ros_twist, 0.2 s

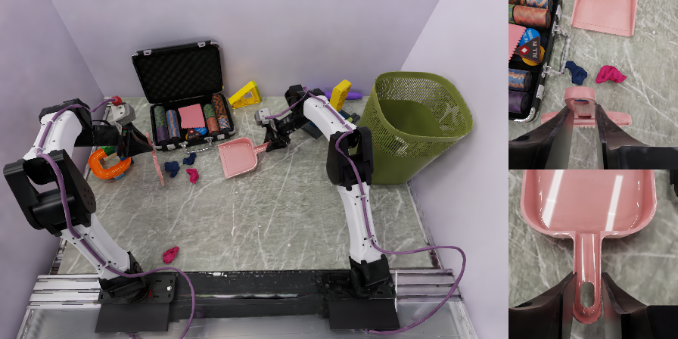R 455 -65 58, -15 76 -64, 97 23 4, 26. L 377 296 177, 32 -85 -42, -93 -37 4, 22. Camera -124 7 858, 52 -3 -86, -2 -100 2

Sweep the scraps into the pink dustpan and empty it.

right_twist: {linear: {x: 0.001, y: -0.002, z: -0.004}, angular: {x: -0.01, y: -0.01, z: 0.02}}
right_gripper: {position: 0.000}
left_twist: {linear: {x: 0.003, y: -0.091, z: -0.057}, angular: {x: 0.00, y: 0.02, z: -0.21}}
left_gripper: {position: 0.000}
